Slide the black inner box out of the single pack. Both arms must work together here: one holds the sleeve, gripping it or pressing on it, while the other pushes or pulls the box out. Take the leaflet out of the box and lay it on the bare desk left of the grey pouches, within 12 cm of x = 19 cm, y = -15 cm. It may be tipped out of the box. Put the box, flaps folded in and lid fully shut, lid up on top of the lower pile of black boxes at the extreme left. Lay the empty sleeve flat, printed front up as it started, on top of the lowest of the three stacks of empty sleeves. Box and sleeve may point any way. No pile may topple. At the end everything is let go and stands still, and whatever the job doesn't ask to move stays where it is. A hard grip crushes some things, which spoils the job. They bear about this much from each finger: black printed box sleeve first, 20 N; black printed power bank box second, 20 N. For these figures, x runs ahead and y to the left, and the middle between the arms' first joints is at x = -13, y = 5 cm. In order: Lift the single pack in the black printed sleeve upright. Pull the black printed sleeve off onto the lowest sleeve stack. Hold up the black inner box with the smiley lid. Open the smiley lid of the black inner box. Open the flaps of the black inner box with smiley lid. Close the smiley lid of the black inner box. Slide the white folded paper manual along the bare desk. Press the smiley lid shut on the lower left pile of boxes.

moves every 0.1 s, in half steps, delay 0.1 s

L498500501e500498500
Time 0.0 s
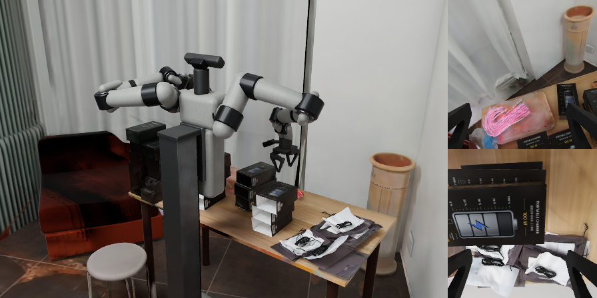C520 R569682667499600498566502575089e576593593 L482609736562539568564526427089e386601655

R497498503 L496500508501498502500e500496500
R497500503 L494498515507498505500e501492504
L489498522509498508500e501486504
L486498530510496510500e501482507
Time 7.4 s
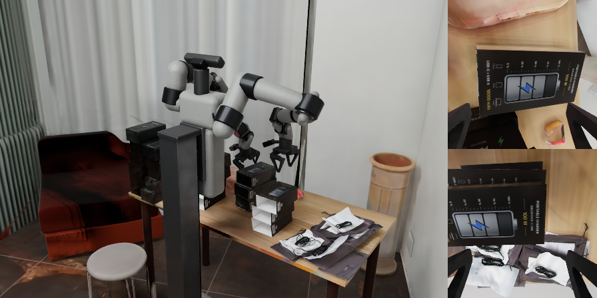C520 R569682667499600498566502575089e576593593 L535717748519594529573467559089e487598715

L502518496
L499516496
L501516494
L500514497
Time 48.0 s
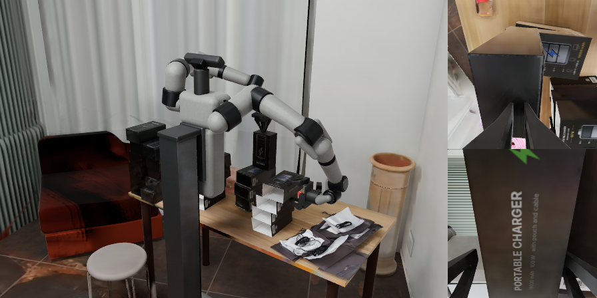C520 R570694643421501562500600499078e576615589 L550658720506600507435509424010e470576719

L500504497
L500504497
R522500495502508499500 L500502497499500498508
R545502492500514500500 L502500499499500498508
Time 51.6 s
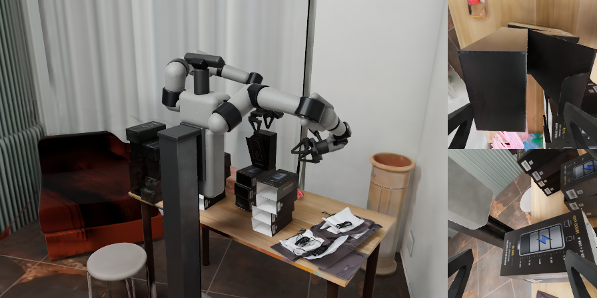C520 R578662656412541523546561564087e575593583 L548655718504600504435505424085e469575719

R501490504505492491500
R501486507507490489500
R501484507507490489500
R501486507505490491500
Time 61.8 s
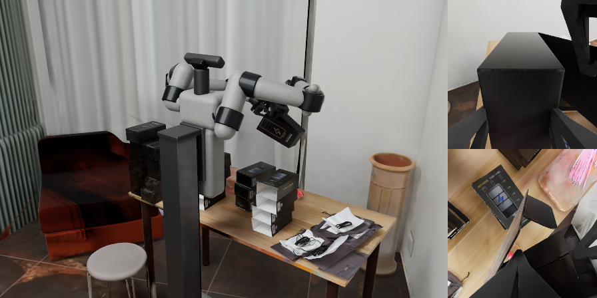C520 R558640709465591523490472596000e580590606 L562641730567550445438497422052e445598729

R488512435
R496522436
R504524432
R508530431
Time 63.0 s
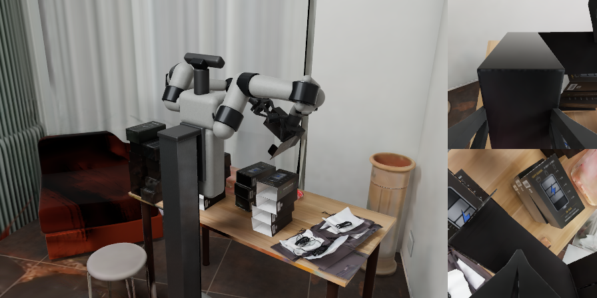C520 R568654675466591524490472595000e569579581 L562640730567550445438496422052e445598729

R558524473 L500502500492494506500
R563516485 L500504500489492509500
R568514491 L498504501489490512500
R570514494 L500502503489488512500
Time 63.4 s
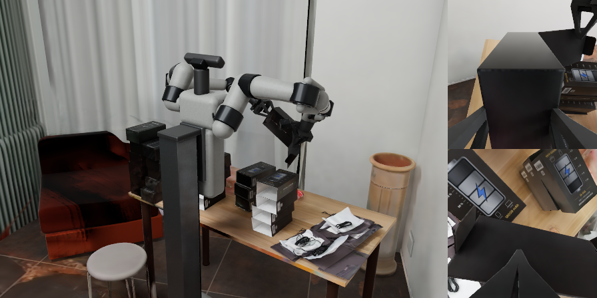C520 R581658670467591524491472596000e570581582 L562640730566550444441488420052e445597729

R562518503 L503502500486488511500
R561518515 L503504500485488513500
R561518520 L503504500486488514500
R531512513 L503502500494492508500
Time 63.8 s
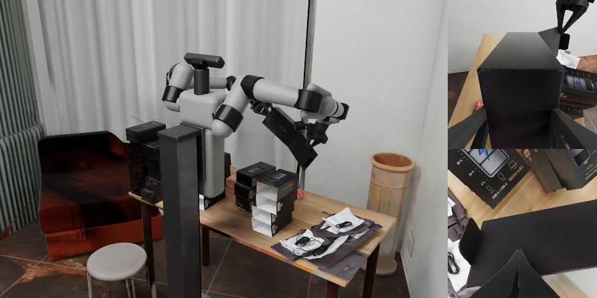C520 R594660671468592524491472596000e574587586 L562640730566550444448477418052e446596729

R528516521 L503502500492492506500
R541518534 L500504500486488511500
R551522541e523546559 L500504500486488514500
R538526546e519548564 L503500500487488513500
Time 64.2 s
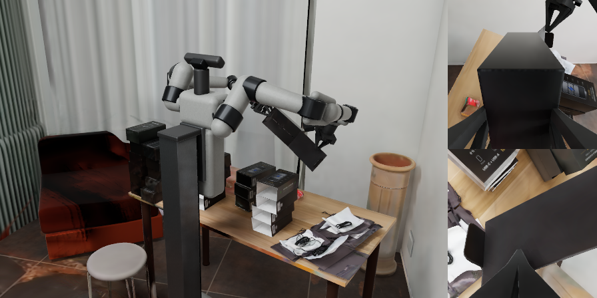C520 R606663676467591524492472596000e579595594 L561641730567550444456465417052e447596729

R534526555 L503498500487488513500
R523514551 L503500500490492510500
R513520541 L503500500492494506500
R513524541 L503502500492492506500
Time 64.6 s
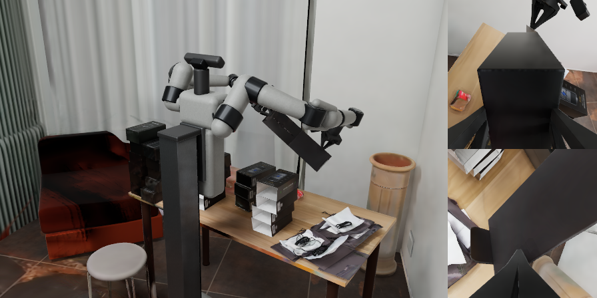C520 R613667685467591525492471595000e582603605 L562640730566550444464455418052e449595729

R482500522504498492512 L500502500497494505500
R447474502508496481512
R448458478508498475510
R487464477505504481500
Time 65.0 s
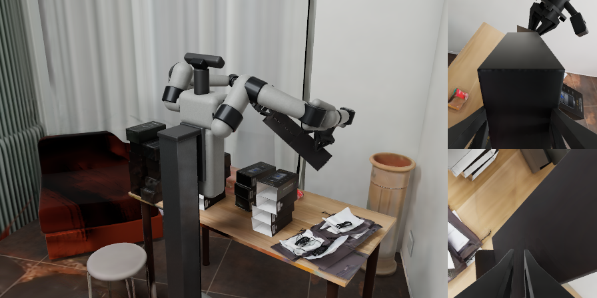C520 R607668689470592526487470594010e582603604 L562640730567550445467453418052e449595729

R479466484505502481513
R456466490507500476513
R444466489507498476508
R459458500511502470513
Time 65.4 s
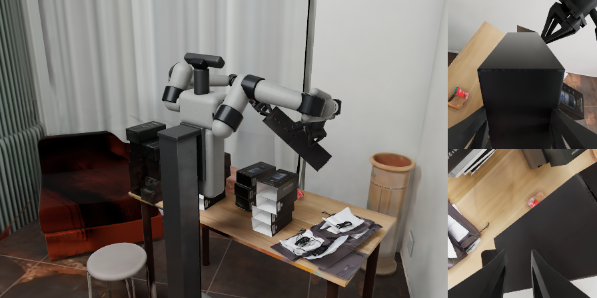C520 R597660686485594531482467593023e577590591 L562641731567550445468453418052e449595729

R455460508512502467512
R458472509509498477507
R463474515511500475513
R461470522512502467512
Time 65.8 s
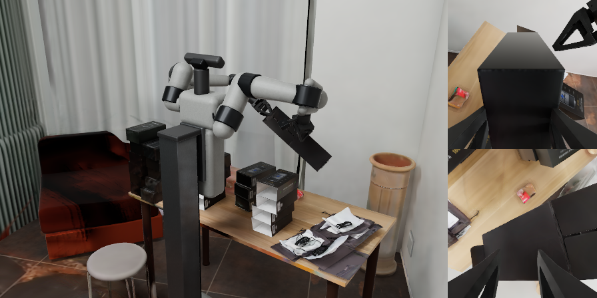C520 R589654688503592538475464590037e572582585 L562641731567550445468453418052e449595729

R456476518508498478507
R462476526509498477513
R466476531513502469512
R455482524508498481507e493490511
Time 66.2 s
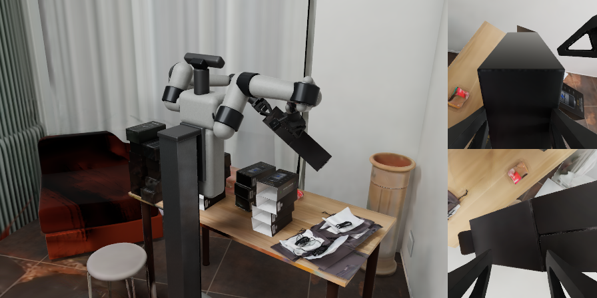C520 R582649692521587545468463587053e570580583 L562641731567550445468453418052e449595729

R459480529509498480512e498490523
R466462544515500465512
R461464540512496474507
R453482531509496482512
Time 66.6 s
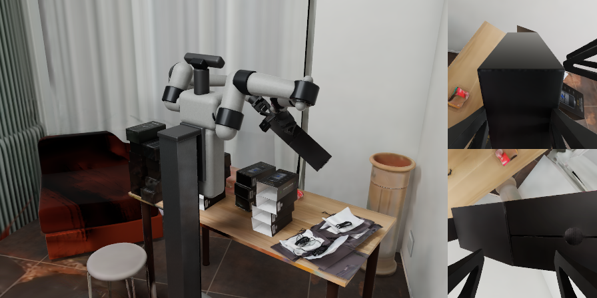C520 R573645698535578551460463584067e571580587 L562641731567550445468453418052e449595729

R468484527508500478512e507498541
R456480531509498480507e505490547
R475474526509498485500
R489478522507500486511
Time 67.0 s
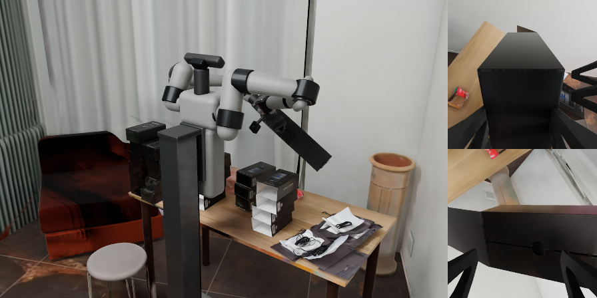C520 R564644703543571555454465582078e572581594 L562641731567550445468453418052e449595729

R489488515505500488511
R479492515504500489507e497482534
R485490513505500491500e494476534
R489482515505500491500
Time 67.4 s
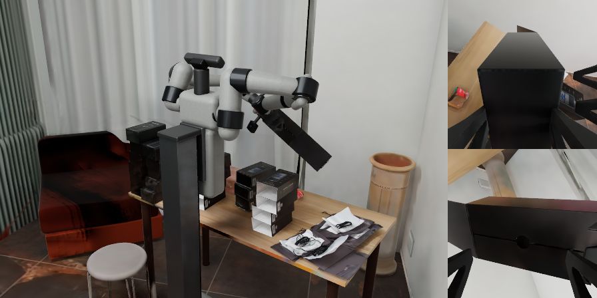C520 R562642705549566557451466580089e573580599 L562641731567550445468453418052e449595729

R492486512505500493500
R492494506502500493500
R494496505502502493500e493482524
R494492508503502495500e490478526
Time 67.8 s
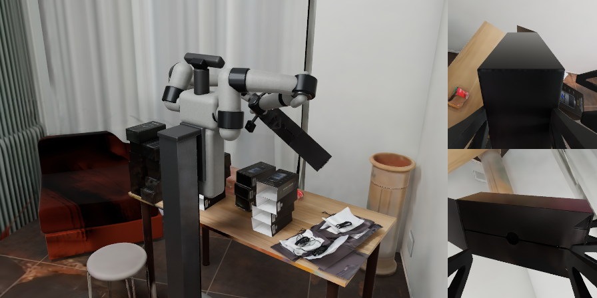C520 R560640707552562559449467579089e572578603 L562641731567550445468453418052e449595729

R490488510503500495500
R496492508
R500498503
hold
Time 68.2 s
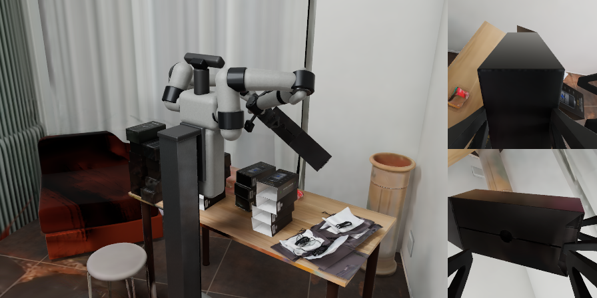C520 R559639708553560560448467579089e571576606 L562641731567550445468453418052e449595729

hold
hold
hold
hold
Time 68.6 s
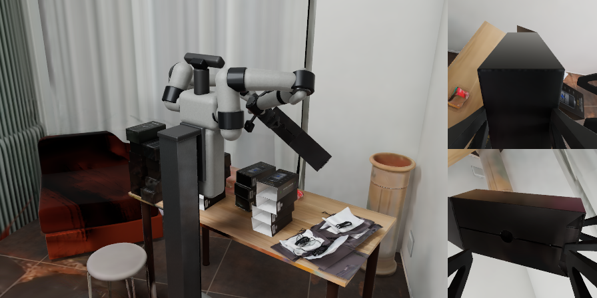C520 R559639708553560560448467579089e572576606 L562641731567550445468453418052e449595729

hold
R507506512
R513514525500498500500
R514520533
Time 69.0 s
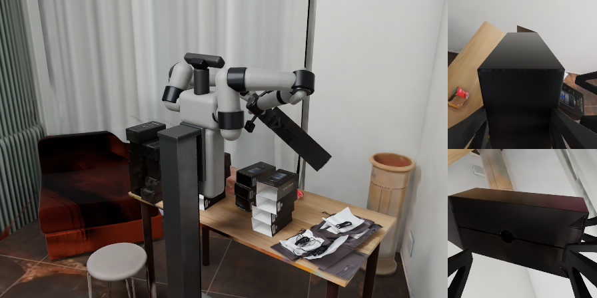C520 R561640710554559559448468579089e572576608 L562641731567550445468453418052e449595729

R509524534500494503500
R502524527498494504500
R501518520e499498524
R501514507e496492514
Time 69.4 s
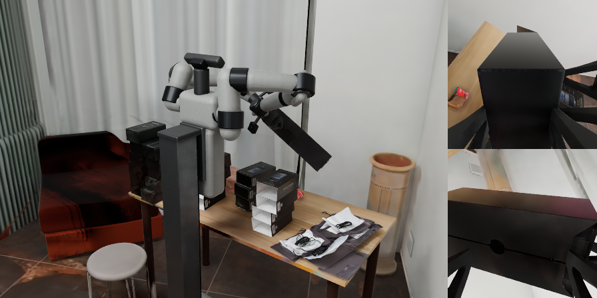C520 R564643715553559560448467579089e573579612 L562641731567551446469453418052e449595729

R505508496
R510510490
R514510489
R515510487
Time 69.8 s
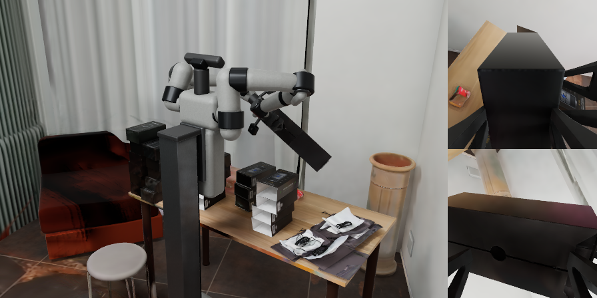C520 R564645716552560561446467577089e573578612 L562641731567551446469453417052e449595729

R517512483
R514512486
R514510489e496492498
R511508488e496490498
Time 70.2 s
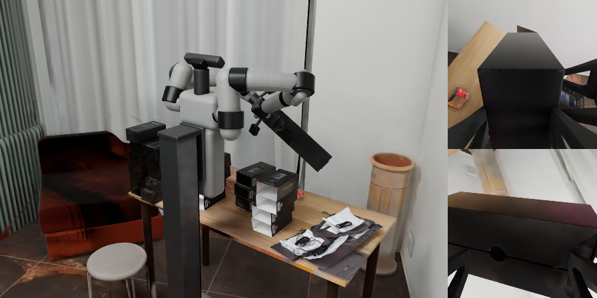C520 R565645715551558563445466576090e573578611 L562641730567551446469453418052e449595729

R509510485496504501500
R506506485
R502506480
R500506474497504503500
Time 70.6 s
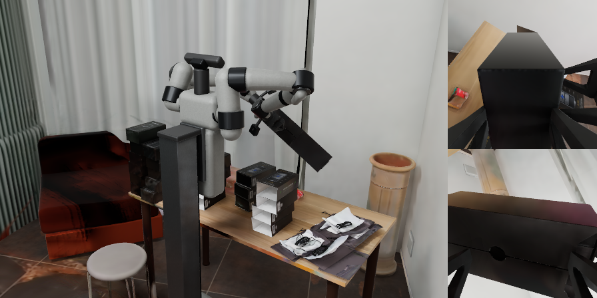C520 R565645714551558563445466576090e572577611 L562641730567551445468453418052e449595729

R497504474
R496506473
R491508474e489482496
R490510472e489482499
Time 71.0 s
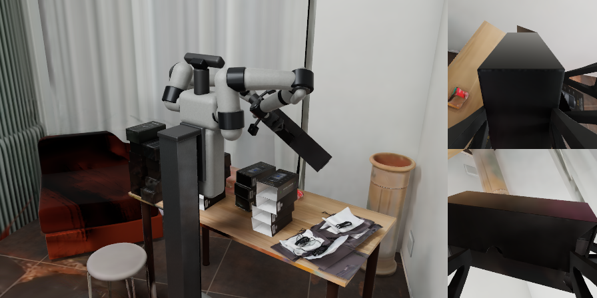C520 R563644711551558563445465576090e571575609 L562641730567551445468453418052e449595729

R484514471496504501500
R483518476
R482520478
R482522481
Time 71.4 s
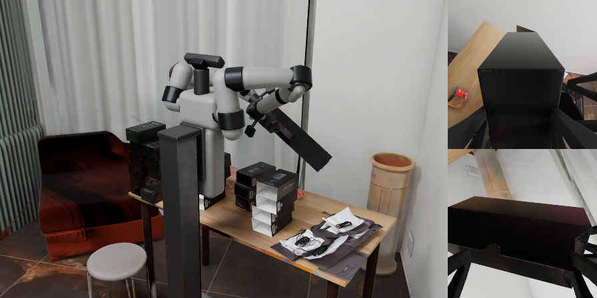C520 R559644708552558563445466576091e570573610 L562641730567551445468453418052e449595729

R482522484
R479510494
R473498502
R472486494e488478510
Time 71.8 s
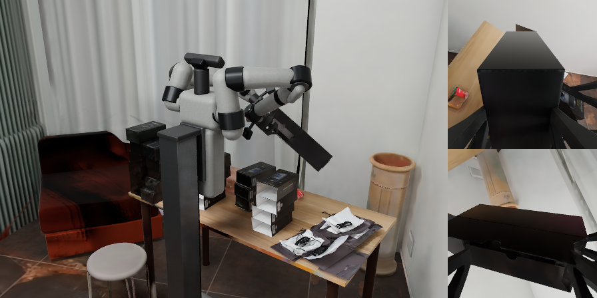C520 R557646706553558562446466577091e570573612 L562641730567551445468453418052e449595729

R467474485e483470496
R471466474
R478468467
R494484474
